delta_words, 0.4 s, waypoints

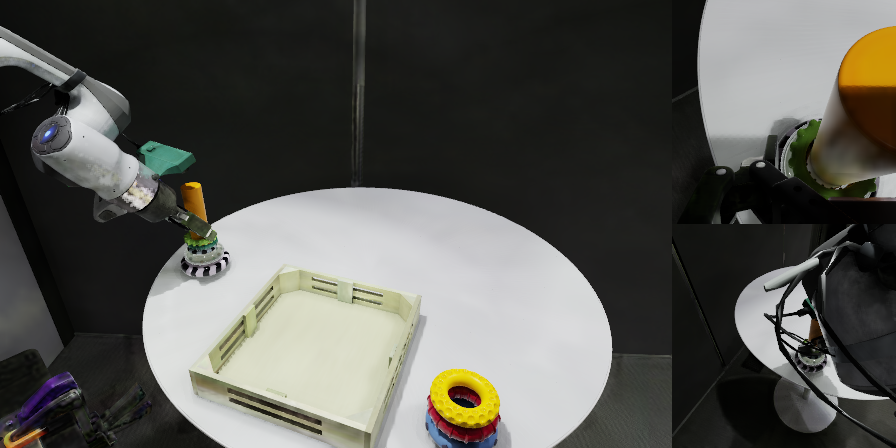R -286 461 807, 40 77 50, 79 -1 -62, 81. Camera 548, 0 48 88, 100 0 0

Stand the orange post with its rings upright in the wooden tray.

R left 7 up 33 near 9 tipaway 0 open 1
